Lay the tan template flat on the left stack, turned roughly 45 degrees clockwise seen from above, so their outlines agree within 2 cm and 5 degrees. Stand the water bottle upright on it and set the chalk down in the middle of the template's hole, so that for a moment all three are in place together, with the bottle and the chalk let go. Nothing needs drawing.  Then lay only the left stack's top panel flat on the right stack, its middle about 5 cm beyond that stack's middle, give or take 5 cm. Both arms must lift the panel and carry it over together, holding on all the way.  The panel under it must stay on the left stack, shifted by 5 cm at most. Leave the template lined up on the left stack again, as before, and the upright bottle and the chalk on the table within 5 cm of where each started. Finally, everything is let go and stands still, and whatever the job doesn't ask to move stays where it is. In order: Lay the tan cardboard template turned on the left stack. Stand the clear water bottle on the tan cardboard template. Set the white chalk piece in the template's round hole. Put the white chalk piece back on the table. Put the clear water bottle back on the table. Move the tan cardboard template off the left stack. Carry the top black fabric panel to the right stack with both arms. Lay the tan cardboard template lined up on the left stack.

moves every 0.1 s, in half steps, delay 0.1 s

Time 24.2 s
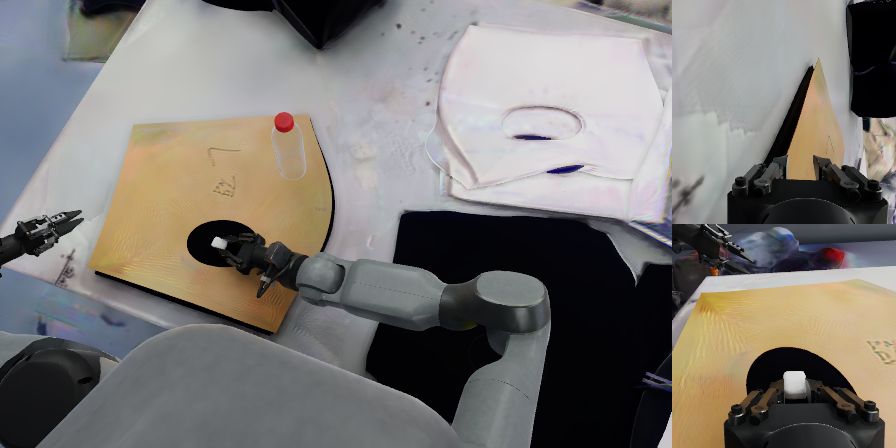C570 R425753328420547537542500591025e564676272 L352738340566541563530409528030e340632270

R501502504500500500476
R501500504
hold
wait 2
R509486501
R516470502
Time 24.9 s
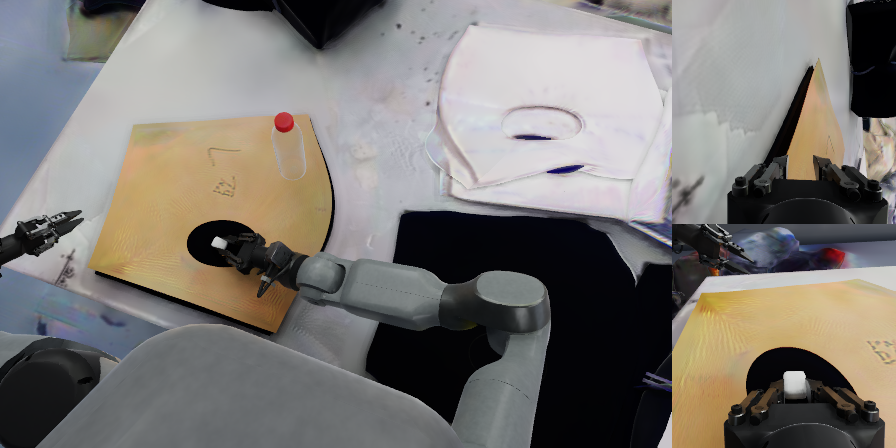C570 R426753328420547537542500591025e566674271 L352738340566541563530409528030e340632270

R540448504501502502490
R562434506501504502490
R607458510500512500490
R638482512502516499490e594474429
R659500511499518498490e597476413
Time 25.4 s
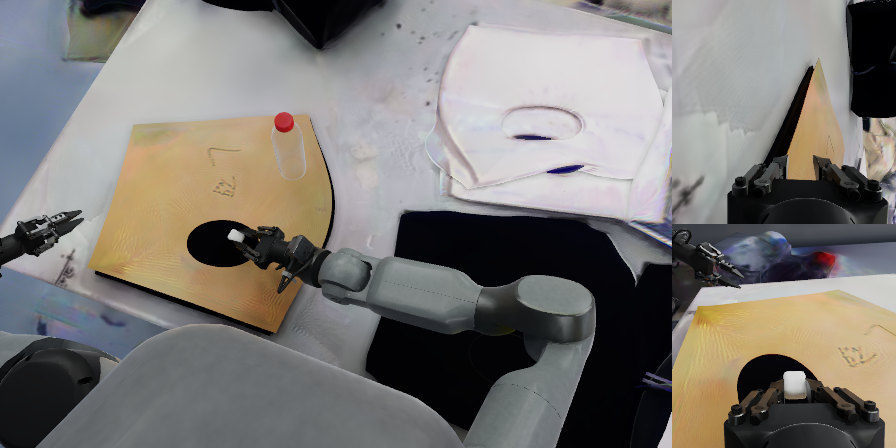C570 R445743330422547542547499588025e580667264 L352738340566541563530409528030e340632270

R661500510498520501490
R659500511500520500490
R659502511502520499490
R658502509500520500490
R659504506499518498490
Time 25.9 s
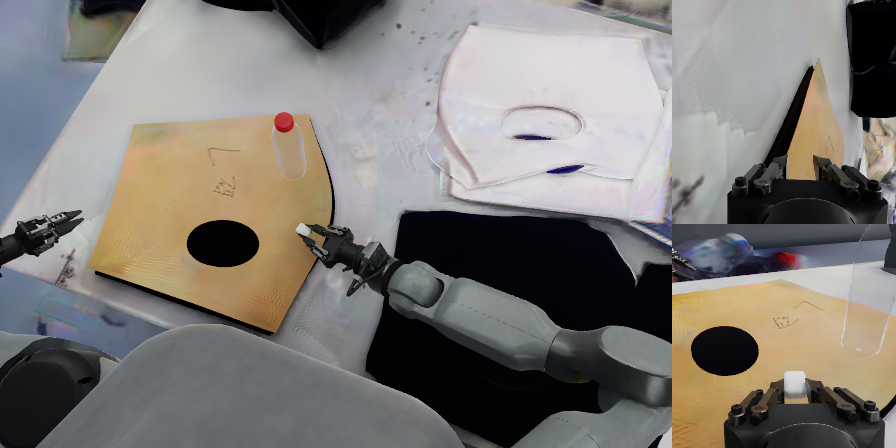C570 R483743333430546554561500579025e598660244 L352738340566541563530409528030e340632269

R656508508499518498490
R652518509499518498490 Le498504490
R610546506499512498490 Le497504488
R572568504499506498490
R532564494
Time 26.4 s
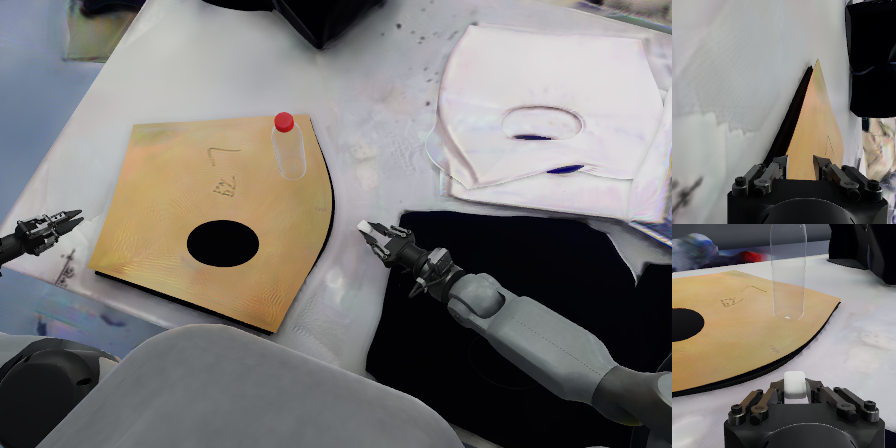C570 R513750335437546562570499572025e605655231 L352738340566541564529409528030e339632268

R515548494
R500522496500498500526
R497508497500498500526
R494500496501498502522
R495500498501500502507
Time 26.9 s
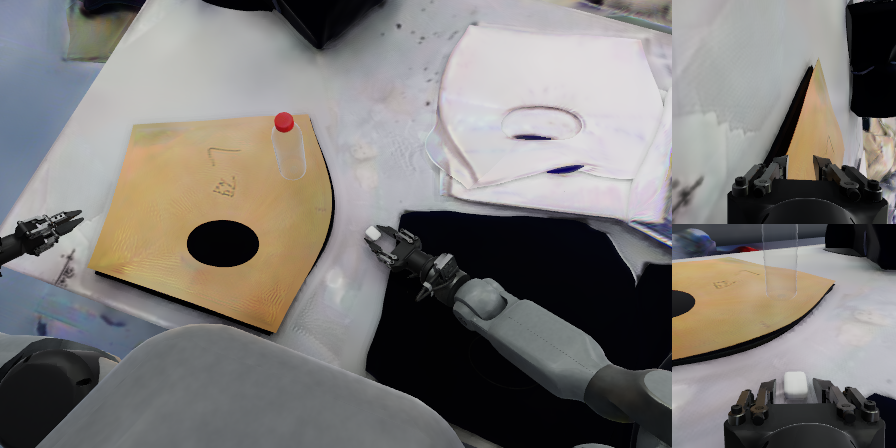C570 R515755335437547562570499572049e604657231 L352738340566541563530409528030e339631266

R503488490 L510498498498504505477
R509474484 L520496496498506512477
R518440480499500498526 L540484497501508523485
R520414479497502499526 L559478496500512532500e488474365
R481390516497508499518 L584462499501518540500e499474365
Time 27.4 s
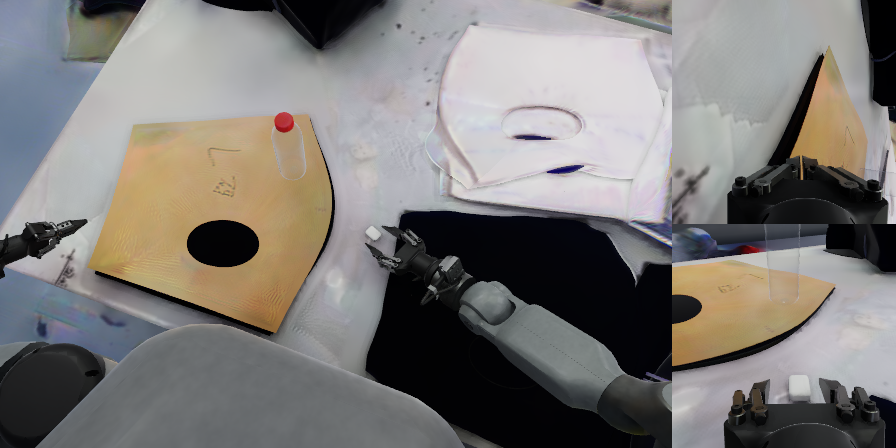C570 R517747331437548561570500571072e606653229 L357740336560556557549418530005e337627251

R442386551497512497505 L601458501501522547500
R406374567499508496500 L616462495500524549500
R396378569499508496500 L620472489499526552500e510500438
R391378568499508496500 L629492484498528555500e503522469
R391380567497508497500 L637504489500526554500
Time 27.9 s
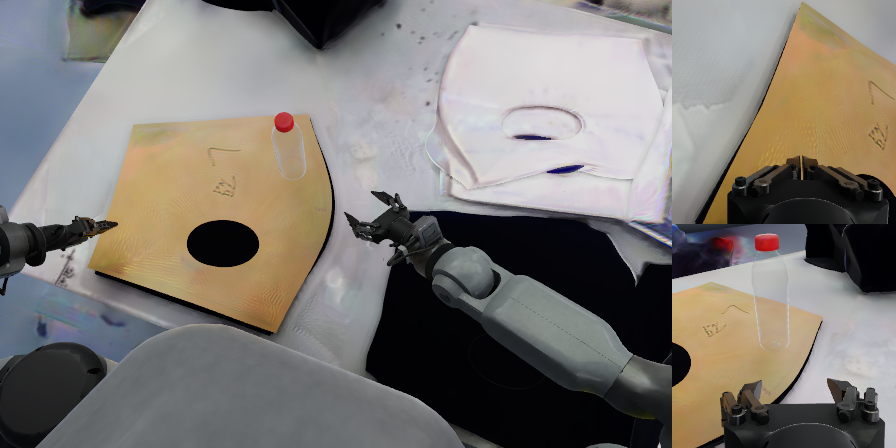C570 R502722346449556565579501561076e604647239 L379737333533583545587455519005e338624235

R391378568499508496500 L640518484496526551500
R391380568499506496500 L637528476496528549500e491536630
R402396558499504498500 L616530474495524543500e502540647
R418408554499506498500 L600522480497520536500
R441436536e452444568 L570516486497514525500
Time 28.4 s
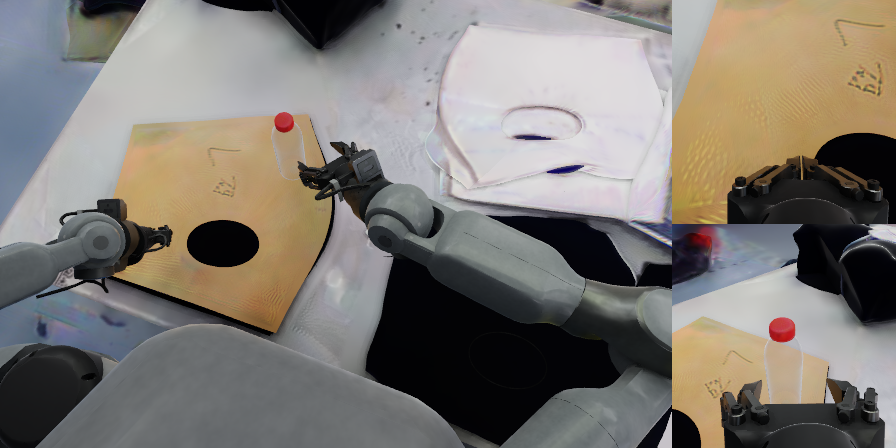C570 R483699360457561566584500554076e593643260 L404743330503592539600496504005e337630256

R455452526502502499500e466438550 L549512489498510516500
R484478515 L521508494498504507500
R491490506 L510504494
L500502496
L500502496
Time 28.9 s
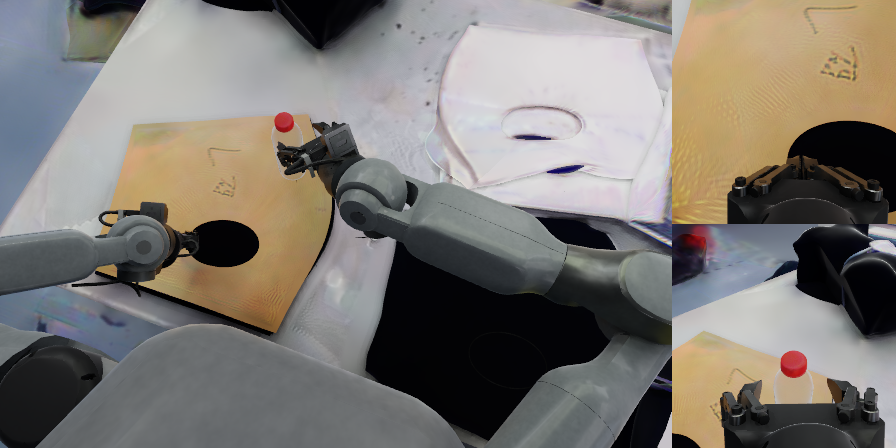C570 R476692364459561567585500553076e586635270 L412745329496592538600506498005e342632276

L501502497
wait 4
R497506508 L500514500
R491514516 L500528500
R481528529 L497540499
R472540537e466492533 L497544499
R469546540e459490538 L497536499
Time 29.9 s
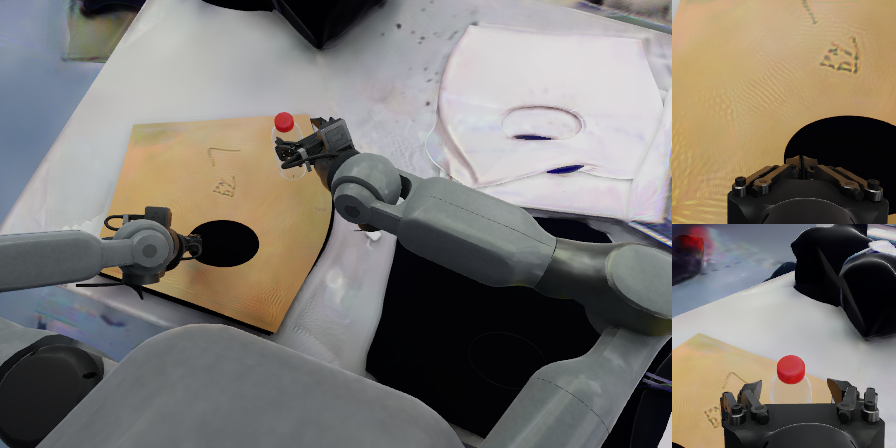C570 R473696370459561568585500552076e583636273 L413752329496592538600505498005e343632280

R471542541 L497524499
R476532533 L498510501
R481526523
R488514509498498501460 Le504494509
R494506500500498500460 Le504492511
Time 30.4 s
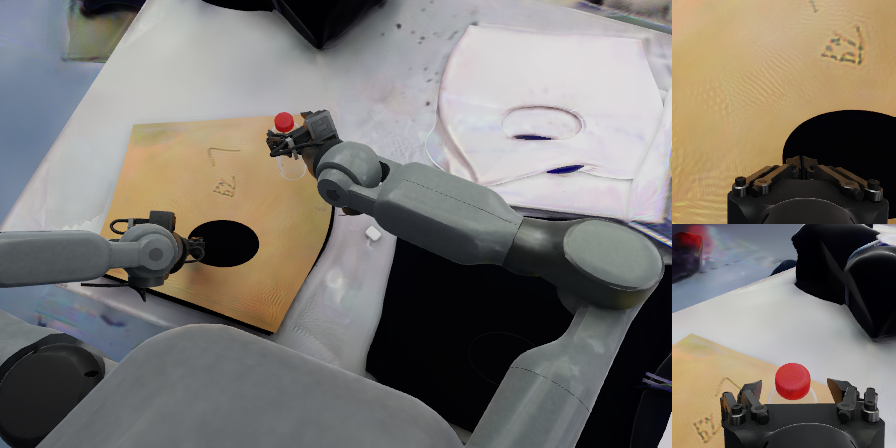C570 R468703378459561567585500552066e576636279 L412755329496593538600505498005e345632283

R497504499500498500460
R499504496500500500460
R499504496500500500462
R499504496498500501462e499492503
R499504496498500501462e499492503
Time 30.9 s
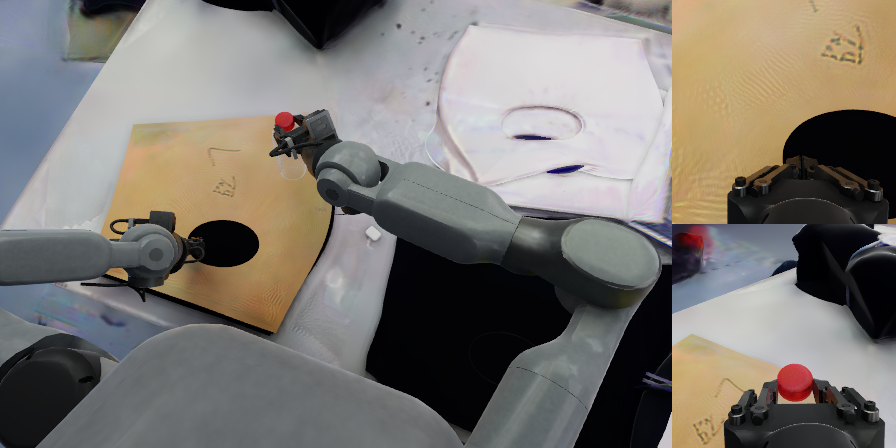C570 R468703378459561568585500552039e576636279 L412755329496593538600505498005e345632284

hold
hold
hold
R499488498
R499474498
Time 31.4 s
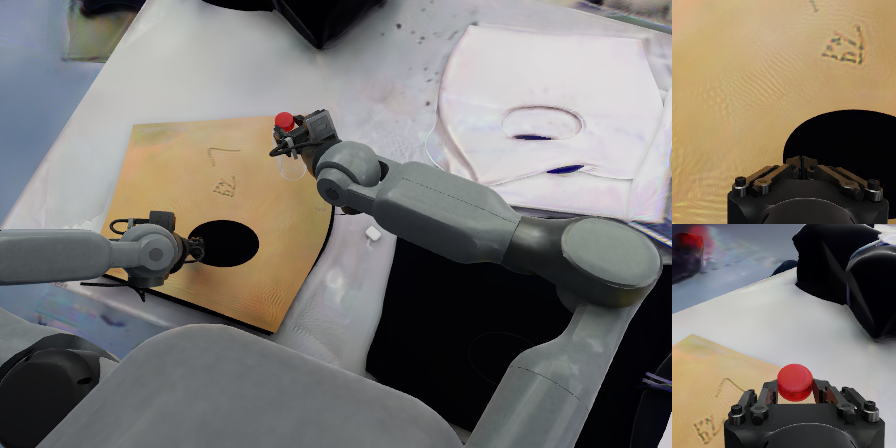C570 R468703377459562567585500552039e576635279 L412755329496593538600506498005e345631284

R517462515
R535450536
R569454567506502500490
R591464585507504502490e520462486
R601476587504504500490e516464487
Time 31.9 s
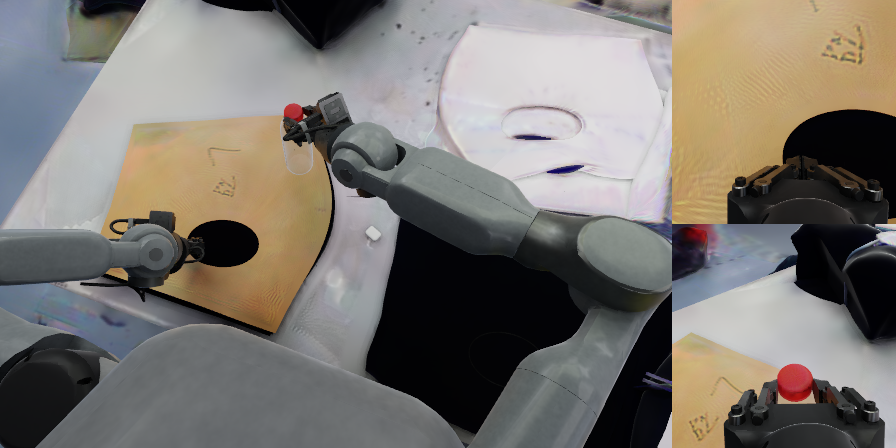C570 R477699384457563565584501554039e578631278 L412755329496593538600506498005e345631284

R600476585506504500490
R596478585506504500490 L496502500500500500509
R592484580504504500490 L491502499500500500509
R563506557504504500490 L485502500499500498523
R535526536504504500490e492504507 L480502497499500496519
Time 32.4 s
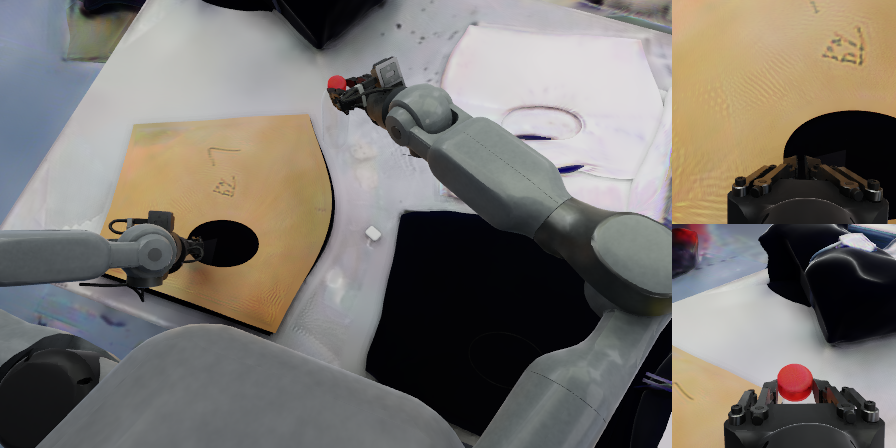C570 R497700399458563566584500554039e580628277 L412755329496592538600505498014e345631283

R503530514e490506508 L476502499499498496529
R494520507 L478504498499498496521
R498504507503500501529 L478504498499500498528
R501504502502500499529 L480506499499500498519
R503502501500500500526 L482506498500500500524
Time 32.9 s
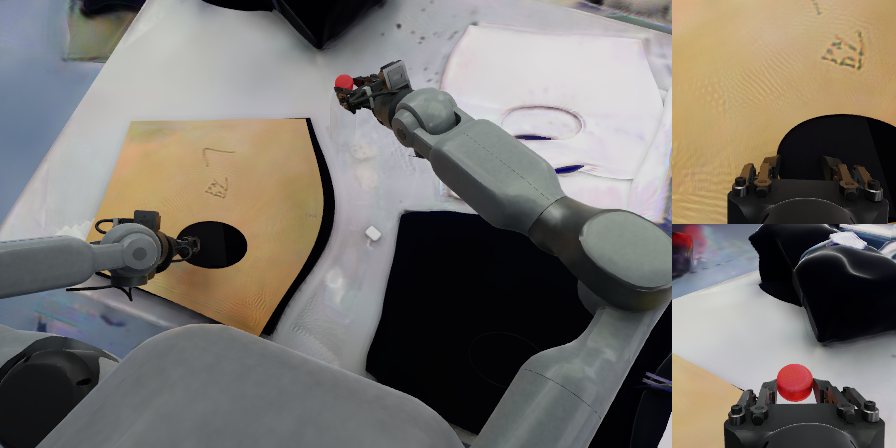C570 R499706402458562567585500553059e579629277 L406755329499593538600501498057e341632274

R501494504502500499509 L484506498498500501516
R508482493 L485506495498500501517
R516472481 L490506495497500499510
R530456462 L493490494497500499505
R540442450 L498472494
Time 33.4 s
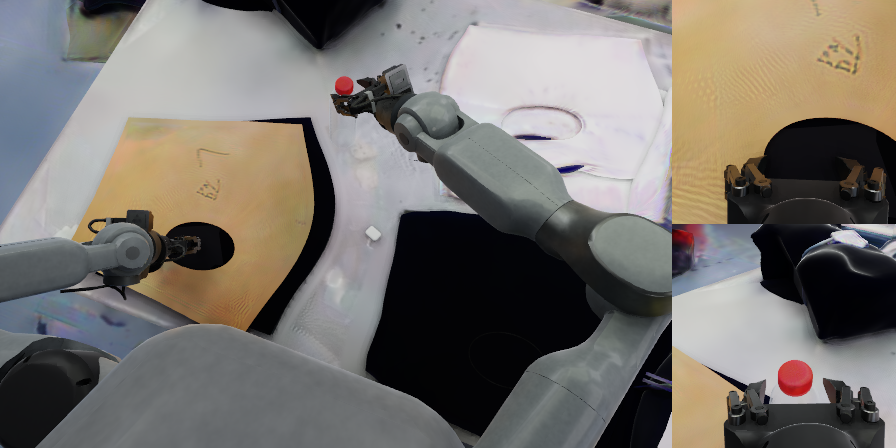C570 R501703397458562566584500554067e582627274 L404755329500593537600501498080e340632268

R537444458 L504442500
R530456471 L509420507
R516474487 L511430506
R508486499e502480495 L509448507
R503492503e498482501 L506472504
